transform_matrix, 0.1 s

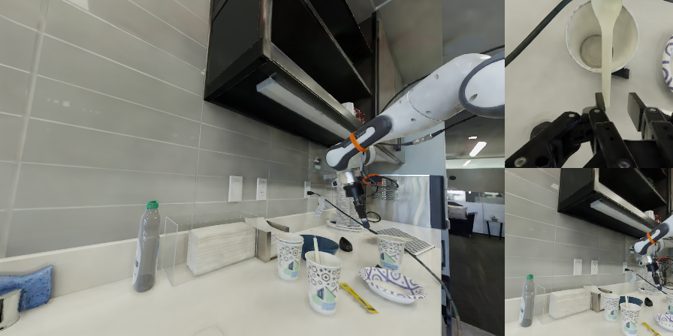R 526 -351 154, -30 -9 -95, -28 96 0, 29. Camera 318 452 298, 76 -65 8, -65 -75 6
matrix: -0.912 -0.281 -0.298 0.526 -0.268 0.960 -0.086 -0.351 0.310 0.002 -0.951 0.154; gripper: 0.029

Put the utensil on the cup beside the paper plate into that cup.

matrix: -0.898 -0.299 -0.323 0.531 -0.282 0.954 -0.098 -0.356 0.337 0.003 -0.941 0.151
